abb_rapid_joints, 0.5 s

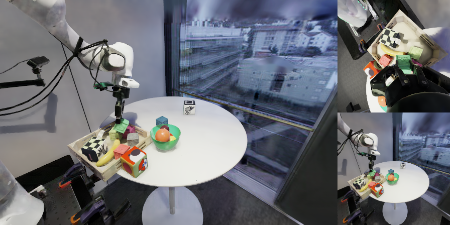R joints 34 6 -20 -131 2 119 48, 423 113 140, -32 -6 -95, 53 81 -23, 43. Camera 181 -491 502, 61 63 -47, 71 -70 -1
MoveAbsJ [34.2,6.4,-19.9,-131.4,2.4,119.1,47.7], vmax, fine, tool0;
g_MoveTo 42.5;

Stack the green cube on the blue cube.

MoveAbsJ [30.8,9.8,-20.6,-127.6,-3.5,141.3,28.2], vmax, fine, tool0;
g_MoveTo 2.3;
